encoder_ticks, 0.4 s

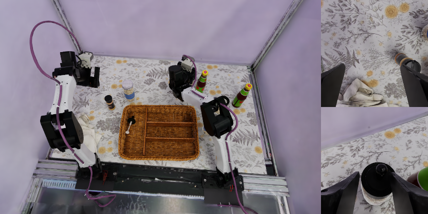R joints 31 130 94 14 58 15, 559 -131 137, 86 -47 -19, -47 -88 5, 48. L joints 15 96 87 -44 16 17, 411 387 185, 62 -8 -78, -13 -99 0, 85. Camera -156 2 990, 49 2 -87, 6 -100 2
2402,3522,3115,2209,2707,2214,48,2222,3146,3037,1542,2228,2247,85

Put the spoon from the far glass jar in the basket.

2381,3537,3132,2252,2717,2201,48,2222,3146,3037,1542,2228,2247,85
